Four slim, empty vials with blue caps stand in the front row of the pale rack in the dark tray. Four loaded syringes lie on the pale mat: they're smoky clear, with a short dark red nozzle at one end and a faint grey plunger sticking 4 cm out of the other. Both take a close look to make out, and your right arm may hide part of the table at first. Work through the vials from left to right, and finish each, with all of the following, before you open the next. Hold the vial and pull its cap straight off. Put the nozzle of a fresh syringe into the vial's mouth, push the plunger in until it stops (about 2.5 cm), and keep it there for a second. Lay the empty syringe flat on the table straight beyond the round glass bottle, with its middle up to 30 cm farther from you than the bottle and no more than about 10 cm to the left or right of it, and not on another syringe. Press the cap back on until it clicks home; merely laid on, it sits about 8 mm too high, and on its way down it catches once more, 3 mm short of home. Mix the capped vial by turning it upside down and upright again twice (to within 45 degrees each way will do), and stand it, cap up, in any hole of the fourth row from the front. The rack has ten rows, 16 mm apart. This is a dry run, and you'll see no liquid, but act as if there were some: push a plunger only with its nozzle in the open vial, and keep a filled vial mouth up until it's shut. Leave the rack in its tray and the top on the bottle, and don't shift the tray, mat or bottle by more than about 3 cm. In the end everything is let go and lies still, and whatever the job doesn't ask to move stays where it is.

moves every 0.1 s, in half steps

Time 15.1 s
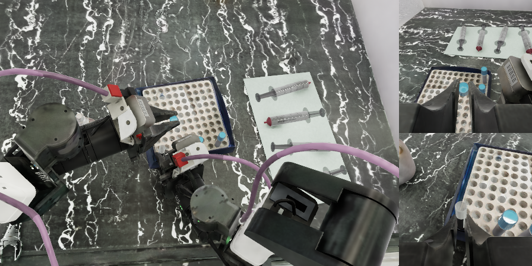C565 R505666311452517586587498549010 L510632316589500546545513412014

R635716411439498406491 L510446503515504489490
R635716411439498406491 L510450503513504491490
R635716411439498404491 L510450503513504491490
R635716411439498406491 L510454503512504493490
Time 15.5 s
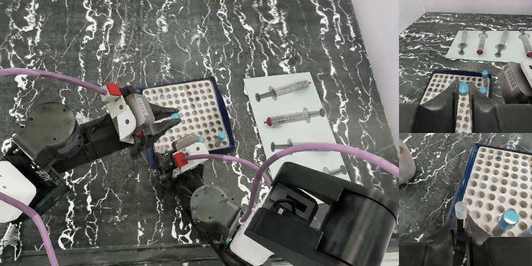C565 R505666311452517586587498549010 L510630317589497545545514412014

R635716411439498406491 L508460500510504493490
R635718411439498404491 L504476498506504496490
R635716411439498404491 L502494498
R635716411439498406491 L500504500
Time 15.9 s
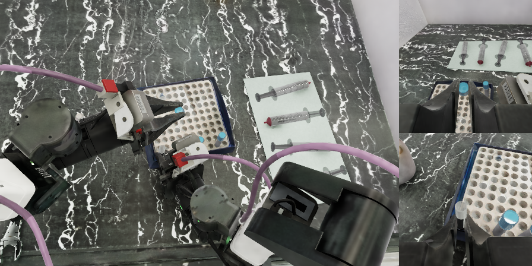C565 R505666311452517586587498549010 L511625316590492543544516412014

R635718411439498404491 L500506502
R635720409439498404491 L498506502
R635718411439498404491 L498506502
R635718411439498404491 L498506502
R635716411439498406491 L498506502
R635718411439498404491 L498506502
R635718411439498404491 L498506502
R635716411439498404491 L500506502
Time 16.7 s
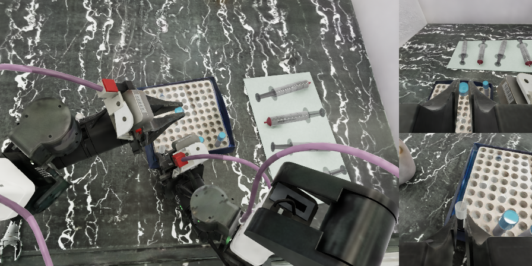C565 R505666311452517586587498549010 L511625316590493543544516412014

R635716411439498404491 L500506500
R635718411439498404491
R635720409439498404491
R635720411439498404491
R612684426450500421515 L491540483483508515490
R590650439459500438515 L482578465464516530490
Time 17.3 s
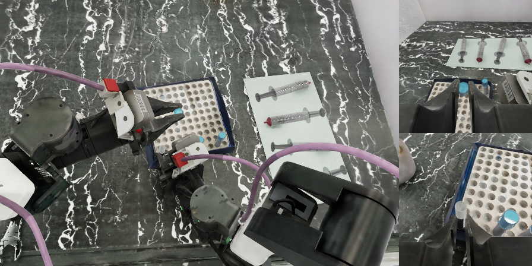C565 R505666311451517586587497550016 L510627316590497543543515411014

R565604456470500456513 L455568453458520536490
R542560470481500475500 L431544444458522536490
R521528483489500487500 L415516441462522530490
R500502496496500500500 L411506437462524528490
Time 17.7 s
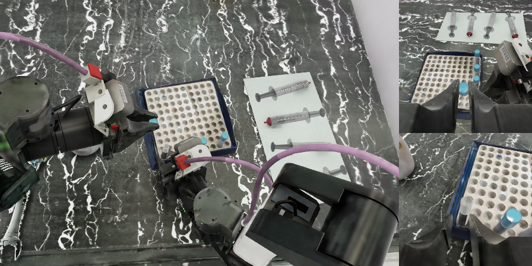C565 R506666310451518586587497550023 L499628312592514537537506407014

R488482503500500506500 L415500439464524528490
R479458509503500512500 L417498439465524526490
R479446509505500514500 L426482458475518521490
R482440507503500514500 L433468474485514513490
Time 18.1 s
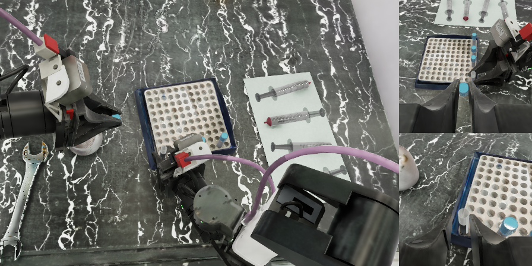C565 R504662311451513586587499550024 L486621309591525532533502406014

R513500489481504489500 L457476484491512510490
R541564474458506464500 L475488485494512506490
R586562465438518455500 L493504480494512504490
R624542459426528454500 L499510480492510502490
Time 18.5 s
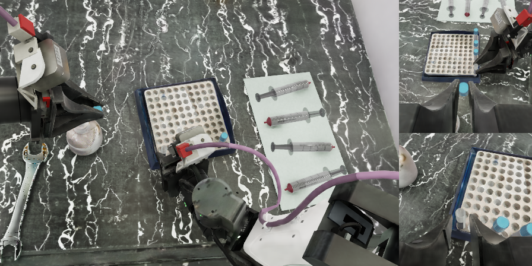C565 R508660310454526585588499548024 L481617309591529531531502405014

R646480468423540472500 L503508486494508500490
R656440475421550486500 L503504488496508500490
R666442473412558491500 L502502492498506500490
R676450464402564495500 L502502492498506500490
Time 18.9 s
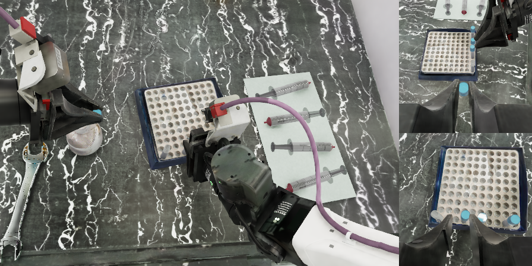C565 R520647313468542585595508532024 L481618308591529529530501405014

R683466454394570498521 L502502494
R685478444390574504521 L502502496
R682496434387576510514
R673510421387576514500
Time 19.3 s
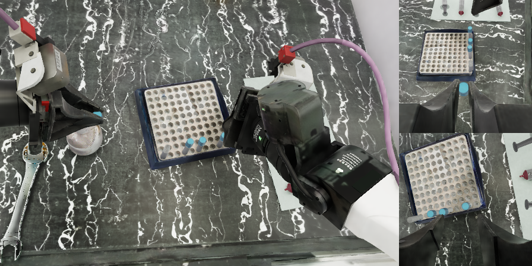C565 R542637317489567574598520496044 L481617308592529527528501404014

R651524414393572518500
R619540408401564523500 L500504502
R595552409406560525500
R587544417414562529500
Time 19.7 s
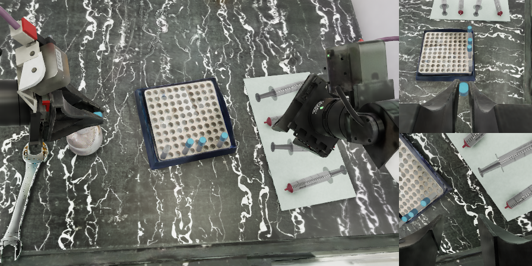C565 R562639314501590544586521454044 L481618308592529527528500404014

R578540426422564532500
R576540432426568534500
R569550446436568535500
R566554462442568535500
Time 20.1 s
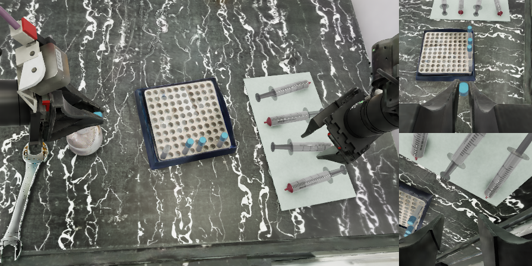C565 R578646311498598518561515422044 L481618308592529527528500404014

R550570457448558529500
R539580450452548527500
R514572437459532522500
R498566426461522518500
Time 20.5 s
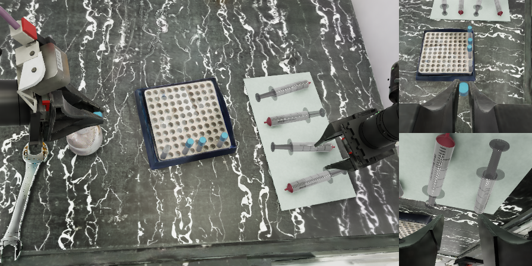C565 R587658310490599503540507409044 L481618308592529527528500404014

R484542431469512512500
R481520445475508511500
R483508453479506509500
R482504455480504507500
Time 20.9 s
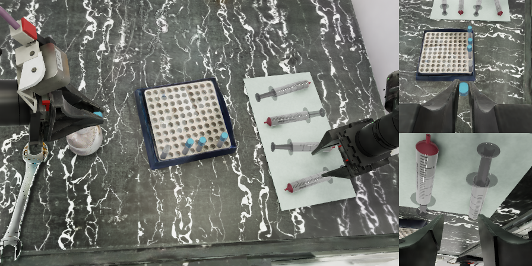C565 R587661308489599501538505408044 L481618308592529527528500404014

R483504453480504507500
R483504451478504507500
R483502453478504507500
R484500459482504507500
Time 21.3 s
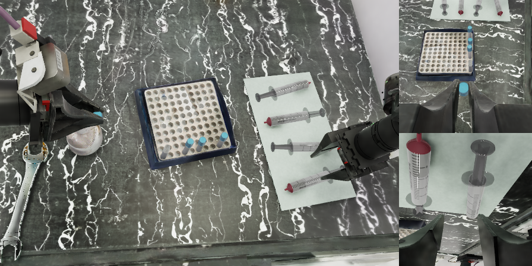C565 R586662306488599498537503407044 L481618308592529527528500404014

R488498467486502505500
R491500475490500503500
R495498488494500502500
R498498496
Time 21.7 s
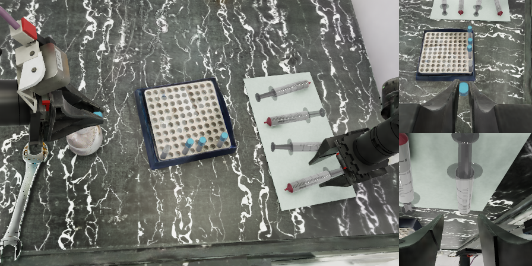C565 R585662302486599492536498407044 L481618308592529527528500404014

hold
hold
R502500504
R502500504
R502500504
R502500504
R502500504
R502500504
R502500504
R502500504
R502498504
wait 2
R507512512506500498500
R513526521512498497500
